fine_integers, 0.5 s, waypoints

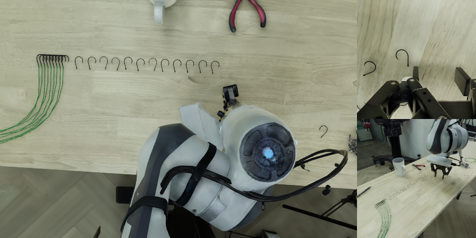R 547 -114 29, -1 -1 -100, 97 23 -1, 54. Camera 645 -10 751, -15 2 -99, 1 -100 -2
54663,-11365,2930,-19445,-24668,136,5391

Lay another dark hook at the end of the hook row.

45423,-14010,3386,-12825,-28626,-54,5408
